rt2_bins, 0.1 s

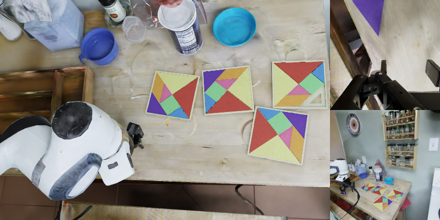R 266 80 29, -3 0 -100, 94 -33 -3, 60. Camera 144 -205 856, 28 24 -93, 7 -97 -23

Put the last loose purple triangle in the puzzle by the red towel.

0 125 138 127 128 129 124 79
